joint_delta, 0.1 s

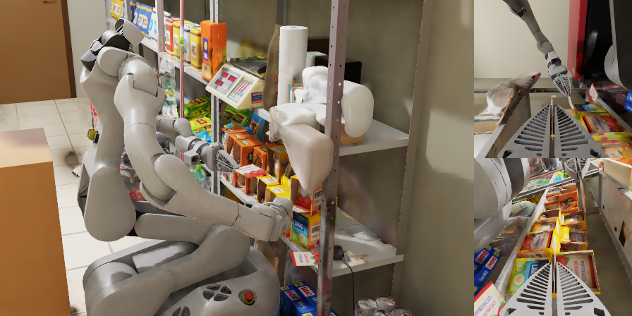R joints -97 -63 -1 -91 -45 46 -13, 441 -202 153, 58 76 -29, 30 13 94, 4. L joints 78 50 16 -93 77 -59 38, 356 30 219, 22 -98 0, 1 0 -100, 4. Camera -303 -1646 915, 35 87 -34, 93 -37 0

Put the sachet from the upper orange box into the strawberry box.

R502506513488483493470517 L500500500500500500500499
